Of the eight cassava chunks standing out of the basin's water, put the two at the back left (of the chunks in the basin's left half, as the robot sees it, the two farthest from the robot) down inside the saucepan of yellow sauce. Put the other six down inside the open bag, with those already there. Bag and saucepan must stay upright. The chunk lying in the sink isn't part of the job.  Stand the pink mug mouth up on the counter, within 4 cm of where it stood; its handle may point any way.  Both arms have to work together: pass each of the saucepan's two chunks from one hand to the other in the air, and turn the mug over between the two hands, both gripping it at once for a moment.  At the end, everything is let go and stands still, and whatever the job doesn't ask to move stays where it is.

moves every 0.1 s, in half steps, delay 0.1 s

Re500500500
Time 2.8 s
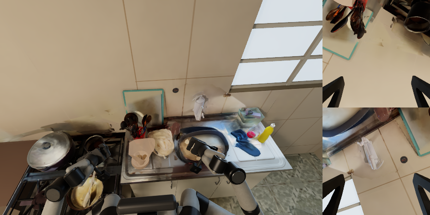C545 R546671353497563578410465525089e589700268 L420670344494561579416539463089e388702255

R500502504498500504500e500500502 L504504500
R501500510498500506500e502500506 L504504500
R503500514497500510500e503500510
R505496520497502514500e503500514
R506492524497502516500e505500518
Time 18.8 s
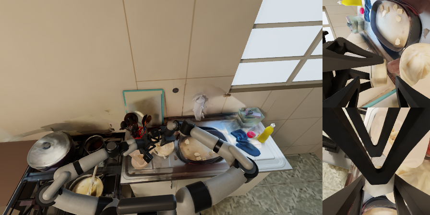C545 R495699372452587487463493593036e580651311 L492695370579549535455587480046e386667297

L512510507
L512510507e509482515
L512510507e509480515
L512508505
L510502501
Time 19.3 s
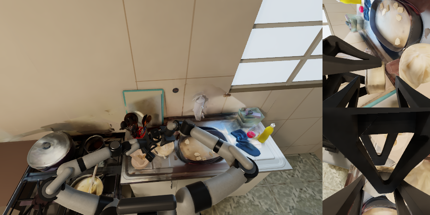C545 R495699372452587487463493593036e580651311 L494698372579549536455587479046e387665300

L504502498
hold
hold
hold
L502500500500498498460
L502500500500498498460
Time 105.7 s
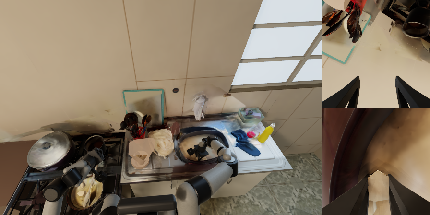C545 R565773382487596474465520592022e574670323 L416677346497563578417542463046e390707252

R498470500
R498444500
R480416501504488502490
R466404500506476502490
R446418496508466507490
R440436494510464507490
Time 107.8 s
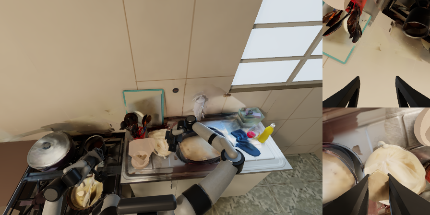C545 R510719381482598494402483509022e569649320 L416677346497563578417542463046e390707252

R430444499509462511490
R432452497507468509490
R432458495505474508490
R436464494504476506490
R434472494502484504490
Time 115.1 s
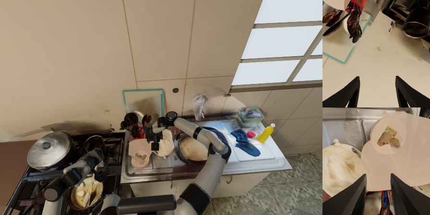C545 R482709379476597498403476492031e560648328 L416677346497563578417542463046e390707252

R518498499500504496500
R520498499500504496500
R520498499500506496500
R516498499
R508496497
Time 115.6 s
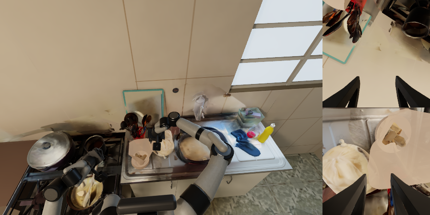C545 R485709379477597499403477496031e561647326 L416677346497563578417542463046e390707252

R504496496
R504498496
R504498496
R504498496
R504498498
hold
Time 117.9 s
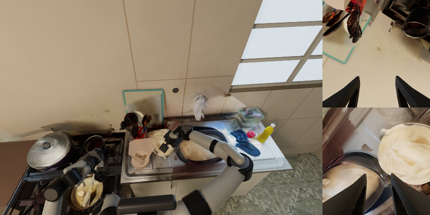C545 R515722381492599509429488569031e573642309 L416677346497563578417542463046e390707252

R531520510504540500500
R531520512504538500500
R529520512504538500500
R531522510504540500500
R532524508504538500500
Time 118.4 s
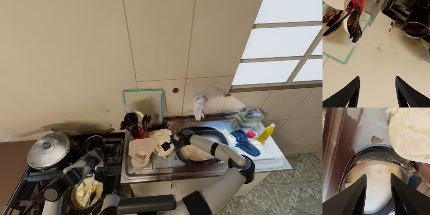C545 R524726381497599510454490588031e574642308 L416677346497563578417542463046e390707252

R531524510504538498500
R531526510504540498500
R532530508502538500500
R530530508502538500500e507524517
R533528512502538498500
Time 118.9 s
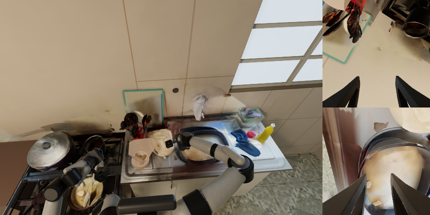C545 R533732381503600509487491599031e574644309 L416677346497563578417542463046e390707252

R533526512504538500500
R535528512502538500500
R539528515502540498500
R537526517502540498500
R533528512502538500500
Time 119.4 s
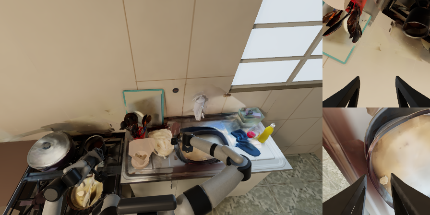C545 R542738382506600505522493597031e575650313 L416677346497563578417542463046e390707252

R537528513502540498500
R539528511502540498500
R539530511502540498500
R539530511500538498500
R543532509500540498500
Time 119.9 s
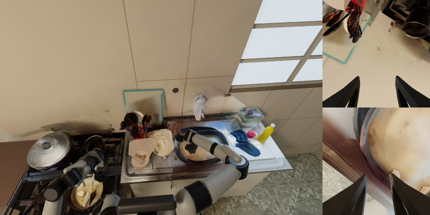C545 R552745383507600501558496582031e576657317 L416677346497563578417542463046e390707252

R540530509500540498500
R542530507498540498500
R544532507498538496500
R542534507498538496500
R542534505498540498500
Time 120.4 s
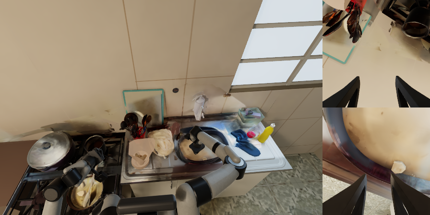C545 R561751384505600497582498557031e577665320 L416677346497563578417542463046e390707252

R544534503498540498500e491520513
R546532503496540496500e487512515
R540526509498534494500
R529514516502528496500
R523516510502524496500
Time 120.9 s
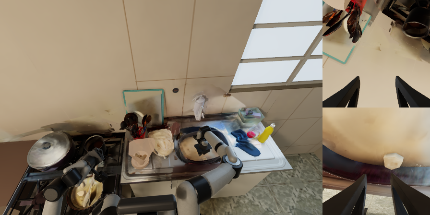C545 R569757383503600491596500529031e576669323 L416677346497563578417542463046e390707252

R520516503500514496500
R516514507500510496500e483492511
R515510509502512496500e481486513
R511506509502512498500
R509500517504512500500
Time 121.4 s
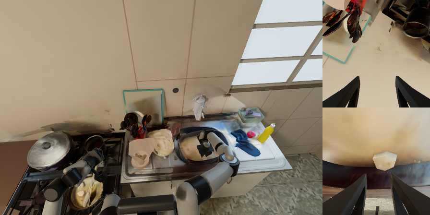C545 R573761382502599489599500516031e574670324 L416677346497563578417542463046e390707252

R515506511502512498500
R517508509502512496500
R514508507502508494500e481490511
R508506505500502494500e481490511
R501498508
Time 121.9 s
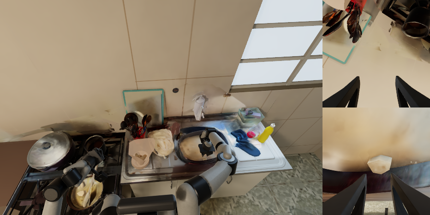C545 R576762383502599489600499507031e572669326 L416677346497563578417542463046e390707252

R493492518
R502500506
R504502502
hold
hold
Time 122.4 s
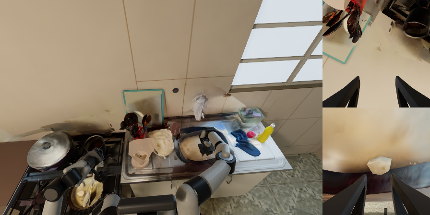C545 R575762384502599490600499507031e571669327 L416677346497563578417542463046e390707252

hold
hold
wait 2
R504518496500500500525
R507532492500498502525
R505540490500498502515
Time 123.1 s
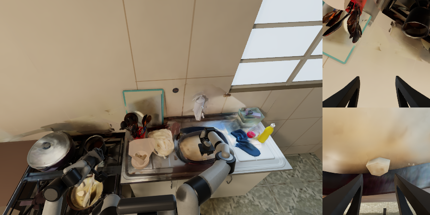C545 R576763384502600490600499508054e571669327 L416677346497563578417542463046e390707252

R501528492
R500520498
R500520500
R498524498
R496520498e492502505
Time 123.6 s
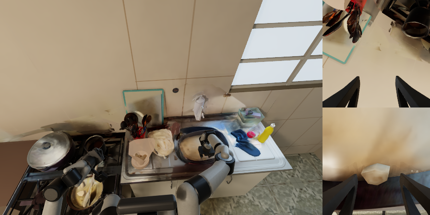C545 R577768383503599490600498509055e571672327 L416677346497563578417542463046e390707252

R496518500e490500505
R498518498
R494512504
R496510502
R496506502
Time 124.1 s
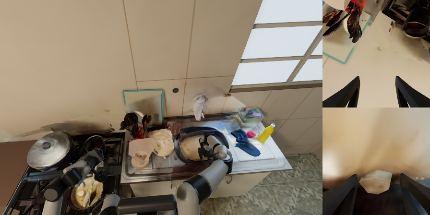C545 R577772383503599490600498509055e569673328 L416677346497563578417542463046e390707252

R496506500
R496506500
R498506500
R498504500
R498504498
hold
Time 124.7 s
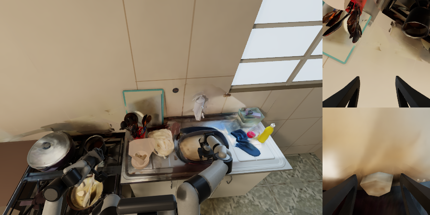C545 R576773383502600490600499509055e569673328 L416677346497563578417542463046e390707252

hold
hold
R500500500500500502460
R500500500500500502460
R500500500500500500460
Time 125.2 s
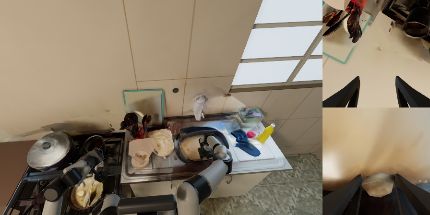C545 R576773383501600491600500509039e569673328 L416677346497563578417542463047e390707252

R502500498500500498462
R502500500500500498462
R500498502500500500463
R500470500
R502442498500498498490
R490424499502482498490
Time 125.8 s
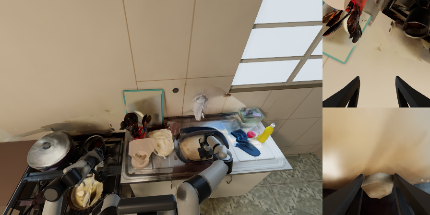C545 R575771382500600490600501509039e570672328 L416677346497563578417542463047e390707252

R484420505504468496490
R472442500502460500490
R468460498500460502490
R470468494500460502490
R468468496502460502490
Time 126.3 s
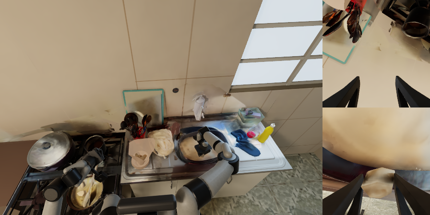C545 R568758383503600492592501538039e572662323 L416677346497563578417542463047e390707252

R466466502504460502490
R466466504502460502490
R466468504502460502490
R466468504504460502490
R464468502504460502490
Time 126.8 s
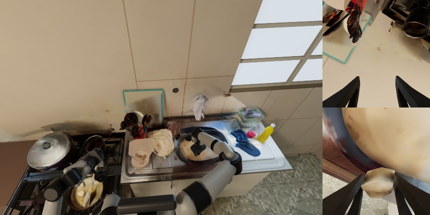C545 R559752382503600495573501568039e571655320 L416677346497563578417542463047e390707252

R468466500502460500490
R468466502502460500490
R464466502504460502490
R464468502502458502490
R468468500502460502490
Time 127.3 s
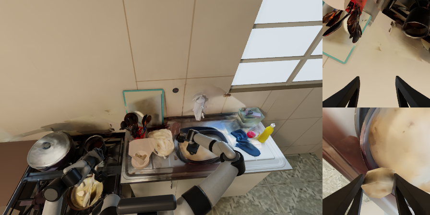C545 R549745382503600498540500591039e570647316 L416677346497563578417542463047e390707252

R468468500502460500490
R464468498502460500490
R466470500502460500490
R466470500502460500490
R468470498502460500490
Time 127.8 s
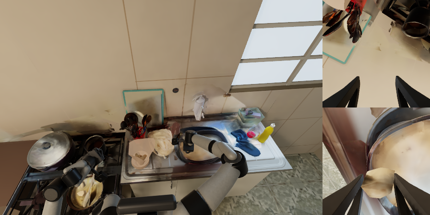C545 R541739382502600501509499600039e569643313 L416677346497563578417542463047e390707252

R468470498502458500490
R470470498502460500490
R472470498502460500490
R470470496500460500490e507496488
R470470496502460500490e507496490
